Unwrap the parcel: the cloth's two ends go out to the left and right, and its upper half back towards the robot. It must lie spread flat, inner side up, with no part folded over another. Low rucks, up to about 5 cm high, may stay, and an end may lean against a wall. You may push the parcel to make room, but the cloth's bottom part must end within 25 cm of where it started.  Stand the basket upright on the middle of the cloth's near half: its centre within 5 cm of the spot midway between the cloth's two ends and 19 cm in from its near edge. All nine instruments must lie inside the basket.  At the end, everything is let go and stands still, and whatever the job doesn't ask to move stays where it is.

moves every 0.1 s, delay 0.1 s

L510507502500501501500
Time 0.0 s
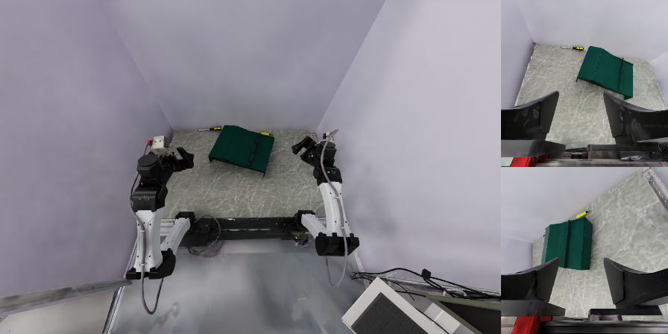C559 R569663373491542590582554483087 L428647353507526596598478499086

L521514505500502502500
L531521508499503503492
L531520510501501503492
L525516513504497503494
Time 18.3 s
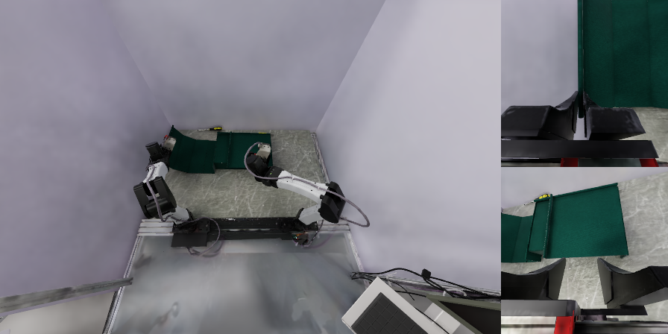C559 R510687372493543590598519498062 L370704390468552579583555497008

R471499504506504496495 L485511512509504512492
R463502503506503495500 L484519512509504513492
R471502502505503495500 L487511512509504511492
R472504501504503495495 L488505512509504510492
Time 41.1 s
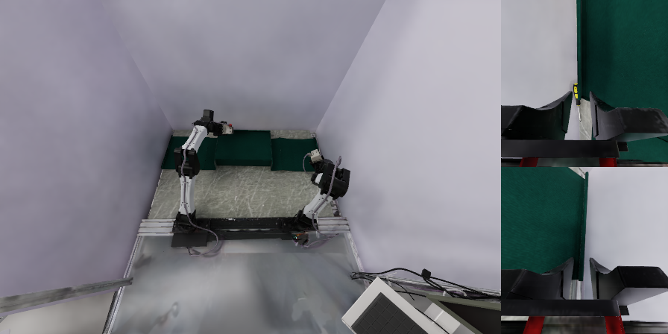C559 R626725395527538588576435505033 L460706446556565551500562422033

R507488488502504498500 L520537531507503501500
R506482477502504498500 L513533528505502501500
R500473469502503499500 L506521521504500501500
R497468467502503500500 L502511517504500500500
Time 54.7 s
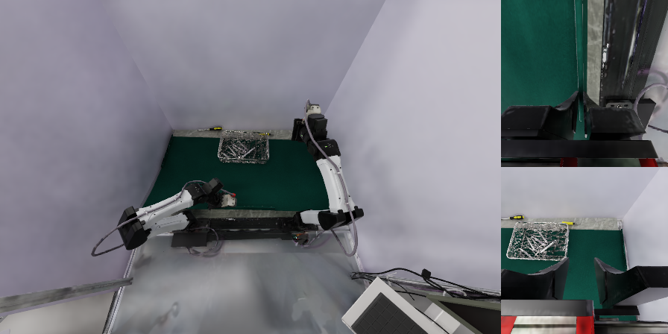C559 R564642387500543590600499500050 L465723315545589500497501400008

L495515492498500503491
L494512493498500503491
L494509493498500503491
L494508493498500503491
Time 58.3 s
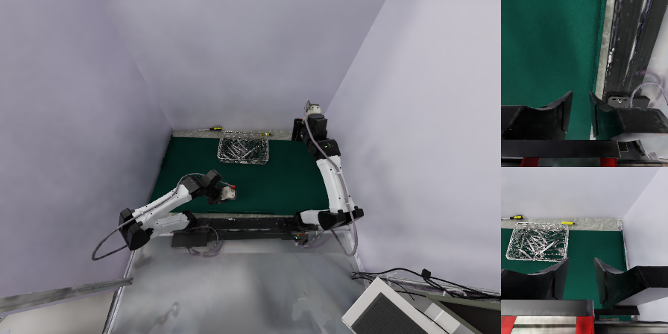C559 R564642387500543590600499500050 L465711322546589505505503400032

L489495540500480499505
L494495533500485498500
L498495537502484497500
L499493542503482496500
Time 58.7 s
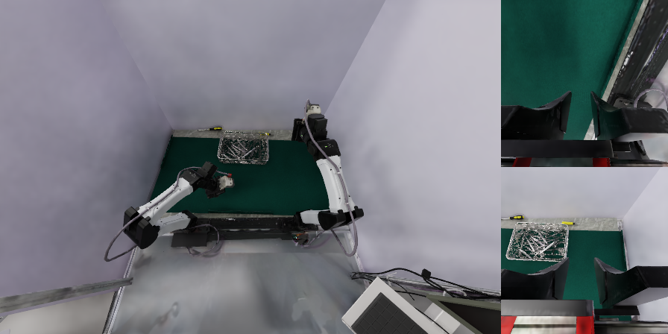C559 R564642387500543590600499500050 L461711331544589512522502403037

L499493539504484496500
L498493543504482496500
L498492545505481496500
L497492542504482497500
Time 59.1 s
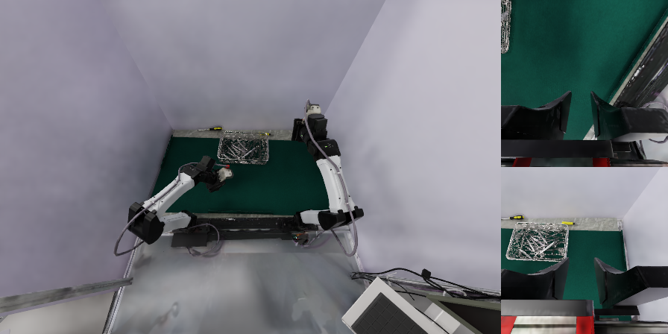C559 R564642387500543590600499500050 L460711343544587521539502408037

R496509503498500500500 L496493545505480498506
R492518507497500500500 L495493548505479498506
R491521508496500500500 L495493543505481498500
R488531512494501500500 L494493544505481498500
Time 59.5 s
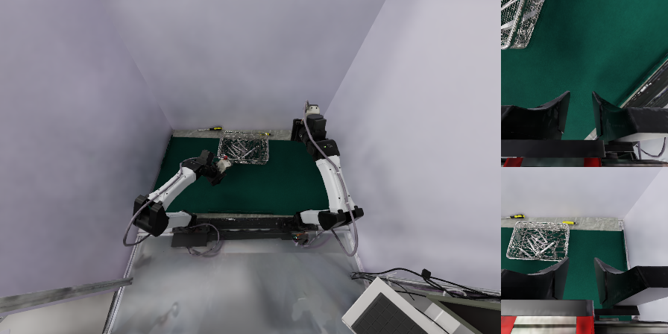C559 R562644387499544590600499502050 L459710354542585530555503416043

R486535516493502500500 L493493542505481498500
R484543520492503500500 L493492545506480498500
R483547521491503500500 L492492547506479498500
R484547521491504500500 L492492547506479498500
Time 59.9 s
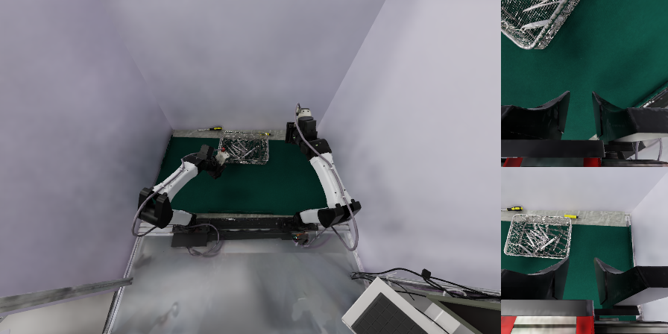C559 R557654390498550587600500503050 L458710364539584539568503426043

R484544521492504500500 L492492548506479498505
R483543520493504500500 L491492548506478498506
R483544520493504500500 L491492548505478499505
R484545519492504500500 L490492547505478499500
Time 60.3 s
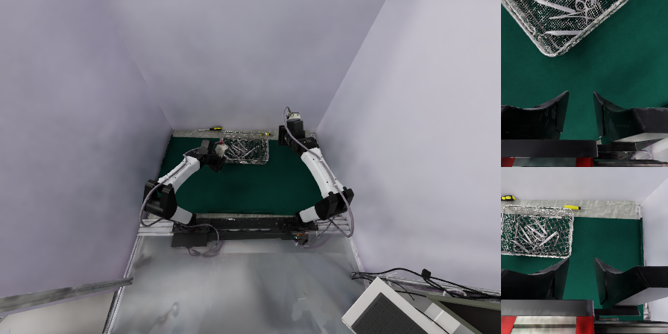C559 R551667395499557582600500502050 L457710376533582547580503440048

R484545519492504500500 L490492548506478498500
R484546519492504500500 L489493547506478498500
R484546518492504499500 L488493546506478498500
R484547517492503499505 L488492547506478499500
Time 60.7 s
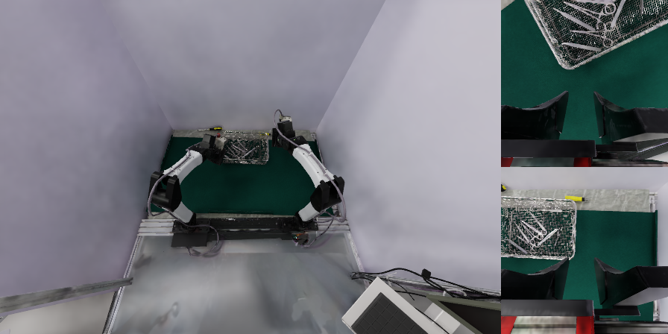C559 R545679400499564577600500501050 L456709388526580554589502454049

R484546517492503499505 L488492547506477499500
R485542516493503499500 L488492545505478499500
R489530513495503500500 L489493535505482499500
R490523512496503500500 L488494530504484500506
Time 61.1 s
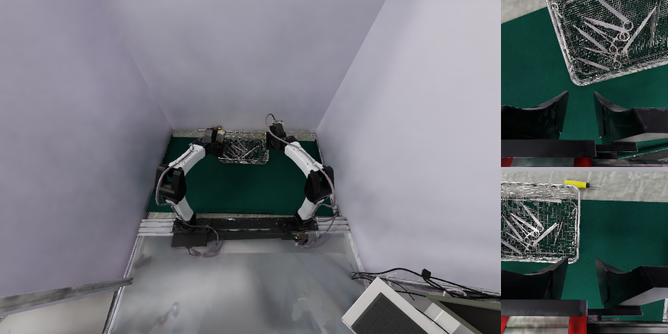C559 R541692404500570571600499500054 L455709398519578559595501469049

R492515513498503500500 L488494525504486500506
R491513513498503500500 L489494526504487500505
R492515511498503500500 L489496523503488501500
R494515508498502499500 L489496521503489501500
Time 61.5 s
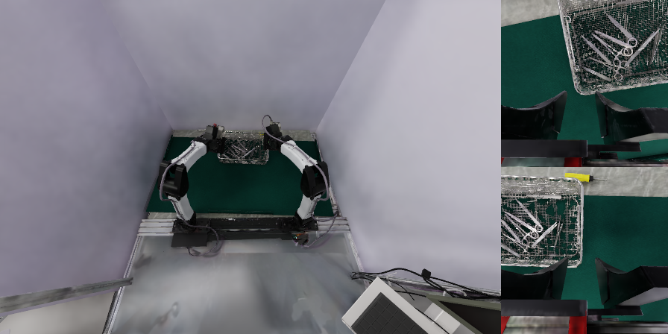C559 R538699406501573568600500499054 L454708404514577563598500479054

R496512507498502499500 L489496519503490501500
R496510507 L489496516503491501500
R496509508499502499500 L489496516503491502500
R496510507 L489496516503492502500
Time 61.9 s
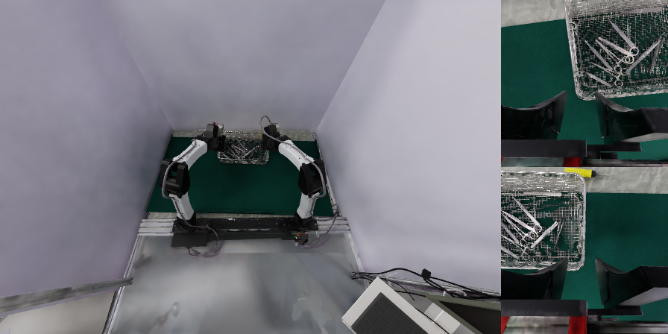C559 R536703408501575566600500499054 L454708408510576564599499486055

R496510507498502499500 L490496516503492502500
R498507506 L490496513502493502500
R499504505 L490496511502494502500
R500504502 L490496509502495502500
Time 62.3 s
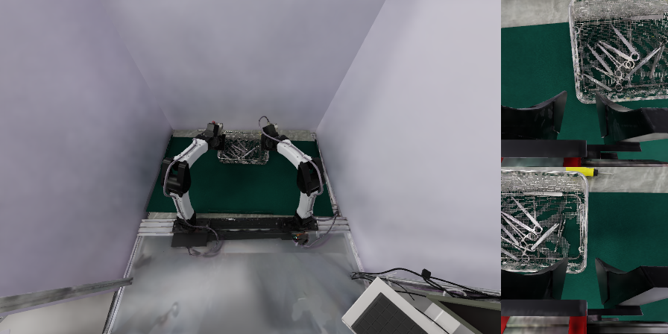C559 R535704409501575566600500499054 L454708410509576565599498489055

R501504501 L490497507501496502500
R501504501 L490498507501496502500
R501504501 L490497507501496503500
R502504499 L492499506501496502500
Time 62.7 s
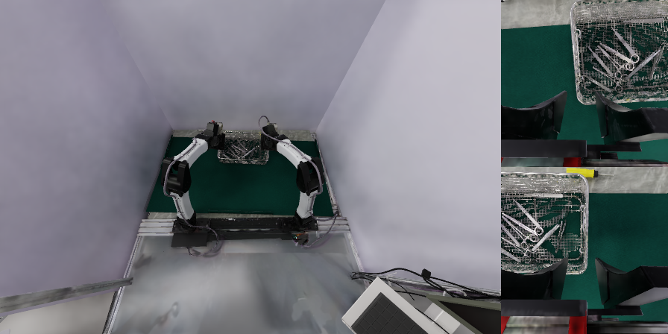C559 R534705410501575566600500498054 L453707411508575566599498490055

R502503498 L494500503500497502500
R502502498 L497501500
R502501499
hold
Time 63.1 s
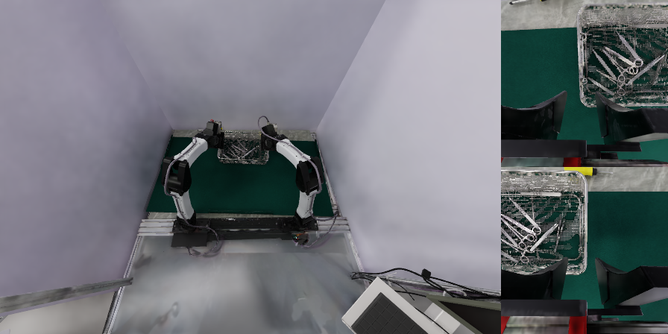C559 R535705410503576565600499497054 L451707413504575566600500493055

hold
hold
hold
hold
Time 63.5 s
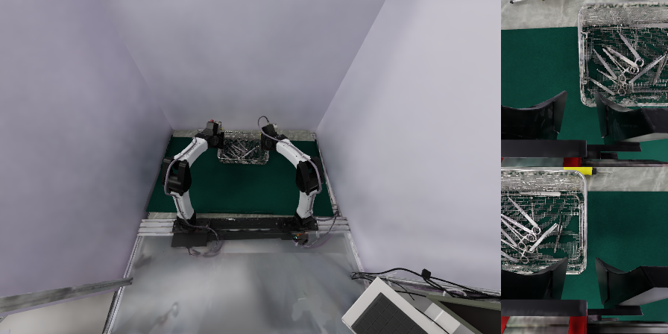C559 R535705410503576565600499497054 L451707413504575566600501493055

R501511509 L501511510500500500495
R502523518 L501523519500500500495
R502528522 L501529524
R503531528501500501492 L501533528501499500495
R503527532503500502492 L502529532503499499495
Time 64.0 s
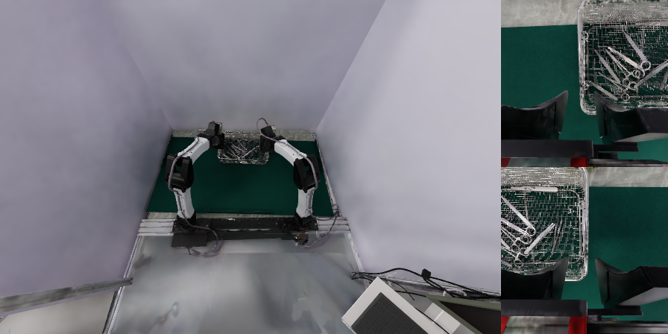C559 R534713412504578563600497497053 L451715416502577563600501494050

R503520533505499502493 L504520534506499498500
R500516531505498503500 L504514532506499498500
R498512527504497502500 L503512527506500499500
R497507524504497503500 L503507523505500499500
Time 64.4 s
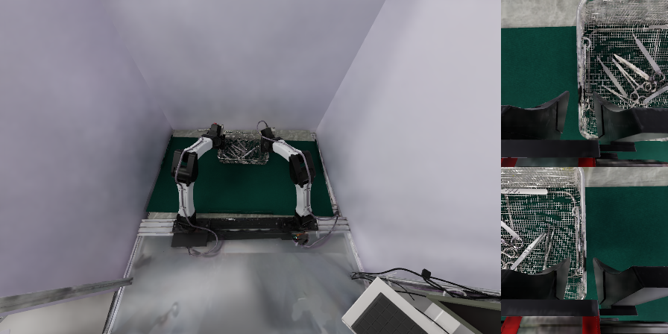C559 R536722418506578562600497495046 L451724422502578563600502496046

R498504521504497502500 L502505519505500499500
R500502515503497502494 L501502514504500499494
R500499512503497502494 L501499511504501499494
R500497510503498502492 L501497509504501499491
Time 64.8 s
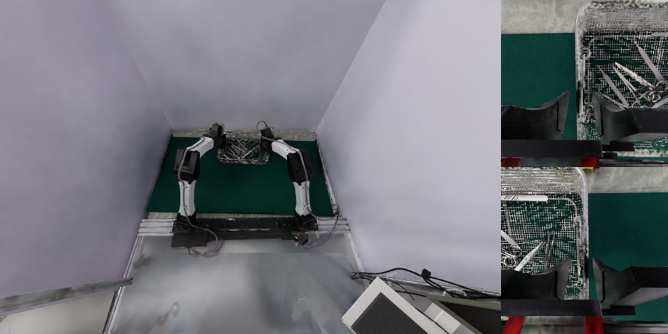C559 R536726422505577563600497495043 L451728427502577564600501496042

R500496508503498502495 L502496508504501499495
R500496508502498502500 L502496507503501499500
R500497507502498502500 L502496506503501499500
R500497507502498502500 L502497506503501499500
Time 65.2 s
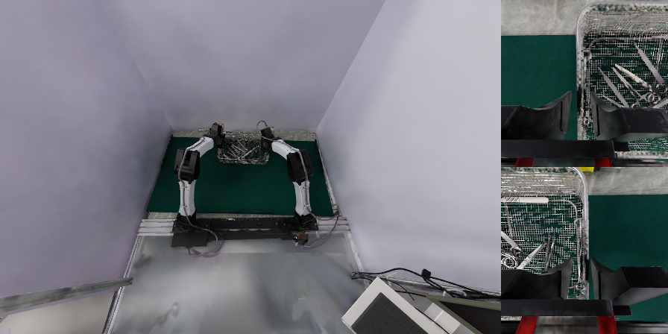C559 R535726423505577564600498495036 L451727428502576565600501496036

R500498505 L502498504
R500498504501498501464 L502499503501501500463
R499499502500499500464 L501500501500501500463
R499500500500499500477 L501501499500501500477
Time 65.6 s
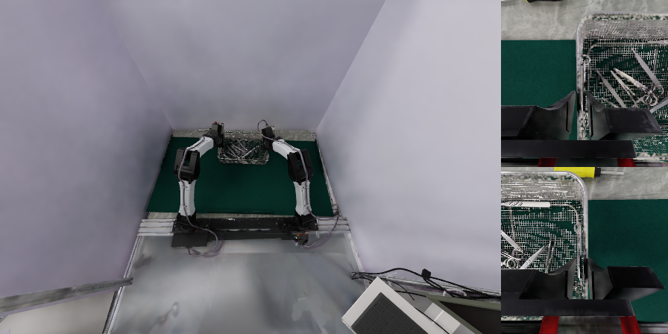C559 R536725425503576565600499496018 L451726429502575566600501496018

R497500499500499500487 L501501499500501500486
R497500499500499500487 L501501499500501500486
R498500500500499500487 L501501499500501500486
R499496500 L501497499
R499492500 L501493499
R499486500 L501487499
R500480500 L501481499
R499477500 L501478499
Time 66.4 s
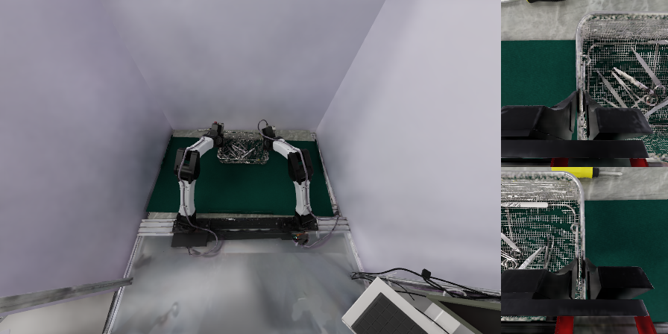C559 R537725425503576564600499496014 L451726429502575566600501496014

R499474500 L501475500
R499475502 L501475502
R499477503503500501490 L501477503
R499478505504500501490 L501478505504500500490
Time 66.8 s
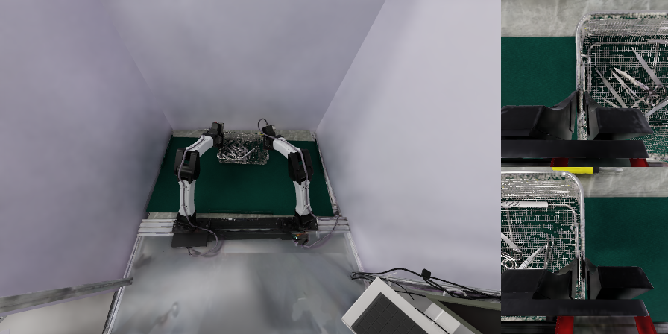C559 R537724424503579562600498497014 L451726428502577564600501496014

R499478505505500501490 L501478506504500500490
R499478505505500501490 L502478506504501500490
R499479506505500501490 L502478506504501499490
R499479506505501500490 L502479506505501499490
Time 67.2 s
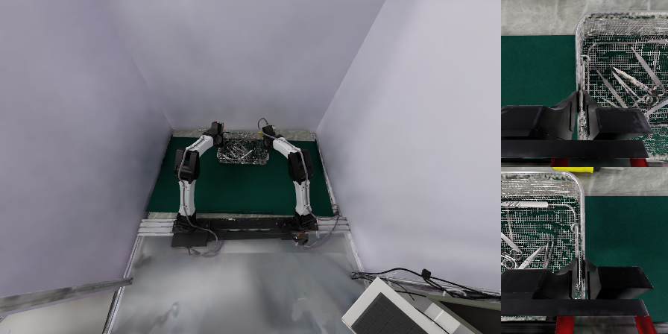C559 R536724423503579561600499497014 L451725428501578563600501496014

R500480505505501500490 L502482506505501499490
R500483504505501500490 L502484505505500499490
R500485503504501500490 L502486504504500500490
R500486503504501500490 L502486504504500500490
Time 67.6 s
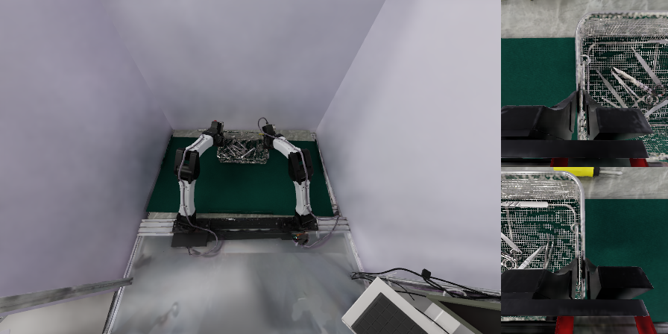C559 R536722424503578562600499497014 L451724428502577563600501496014

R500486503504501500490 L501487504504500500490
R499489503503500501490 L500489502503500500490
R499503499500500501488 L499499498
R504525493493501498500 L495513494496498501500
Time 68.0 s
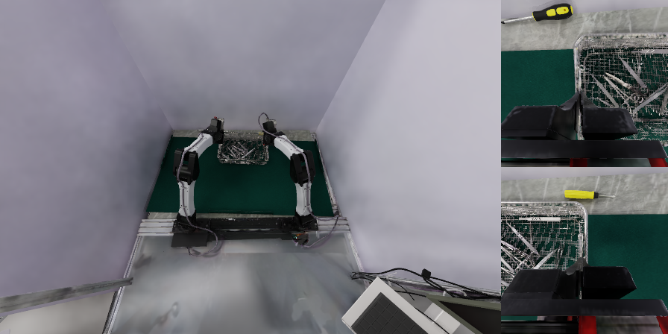C559 R535711427501571570600501498000 L453717431504572569600500494002

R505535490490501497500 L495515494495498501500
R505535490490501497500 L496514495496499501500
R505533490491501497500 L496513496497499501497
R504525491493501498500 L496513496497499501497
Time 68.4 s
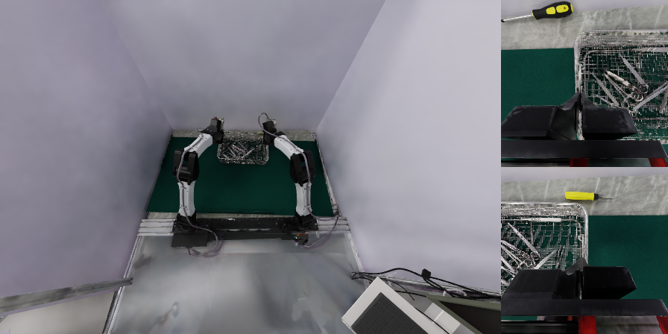C559 R535712427501572570600501498000 L453717430504573568600500494002

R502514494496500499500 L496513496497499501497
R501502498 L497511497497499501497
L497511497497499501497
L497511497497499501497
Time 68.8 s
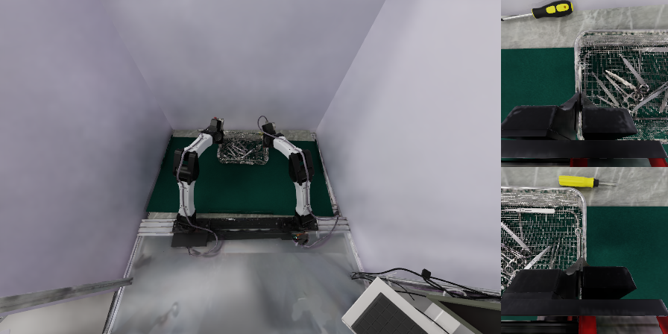C559 R536718425503576565600498498000 L452717430504573568600500495002

L497511497
L497510497
L497510497
L497509497
L497508497
L497506497
L498504497
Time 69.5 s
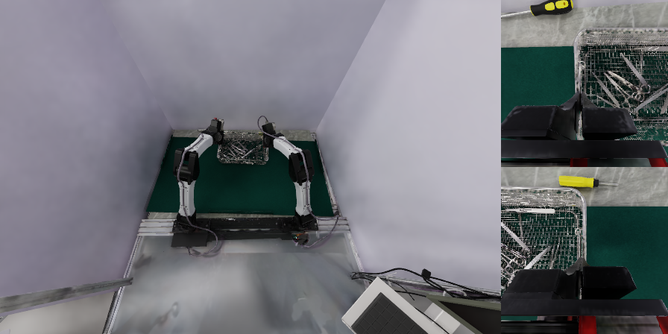C559 R536718425503576565600499498000 L452719430504574567600500495002

L498502497
L498502497
R500500499500500501540 L498502497499500501540
R500500499500500501540 L498502497499500501540
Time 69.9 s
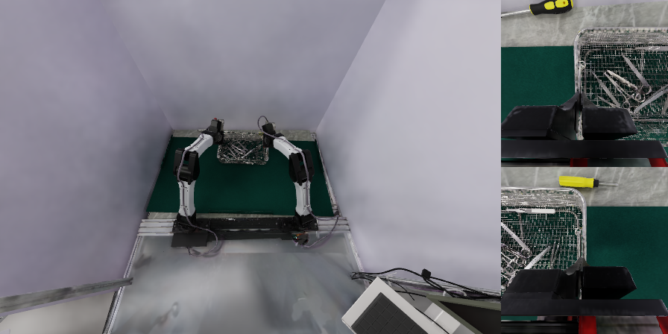C559 R536718425503575566600499498003 L452719430503574567600500495005

R500500499499500500540 L499501498499500500540
R499496501500500500512 L506496502501502498510
R497491506503500501508 L511493503502503498506
R497490508504501501500 L512493504502503497500
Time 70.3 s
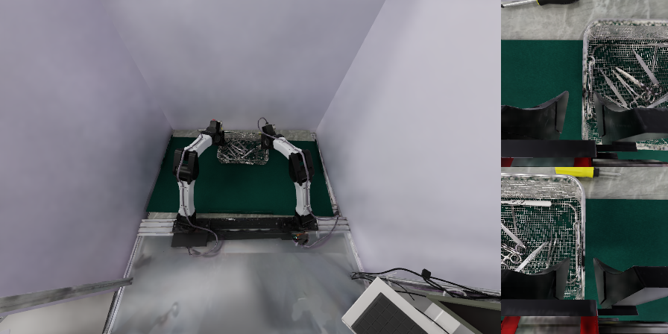C559 R536721423503578563600498498048 L449721428499576565600503498049

R497490508504501501500 L510493504503503498500
R498490508504501501500 L509493504502502498500
R499493506503501501500 L508494504502502498500
R501502503 L506498503502502498500
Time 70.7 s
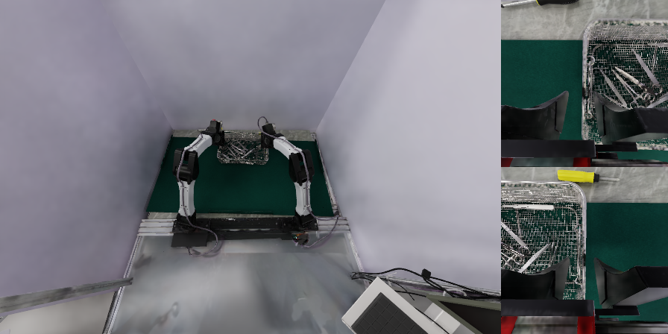C559 R536719424503577564600499498049 L449721428499576565600502498049

R501508501 L503504501502502498500
R501516500 L501512500
R502524497 L500520499
R503528495498501499495 L499522497501501500494
